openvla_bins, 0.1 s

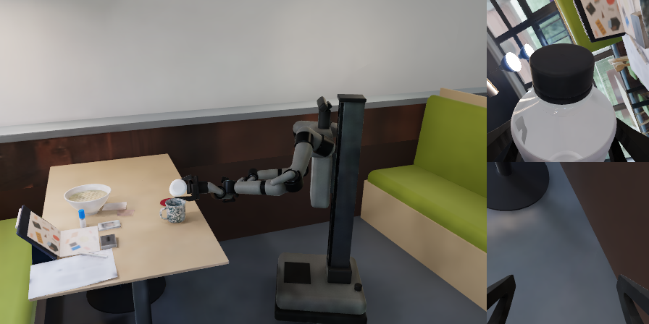R -112 216 2651, -70 58 42, 6 -54 84, 89. L -286 116 1834, -92 5 -39, 9 99 -10, 65. Base. Camera 910, 0 -94 -34

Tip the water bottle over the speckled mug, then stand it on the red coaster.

128 128 128 128 128 128 254 128 128 126 128 127 128 70 128 128 128
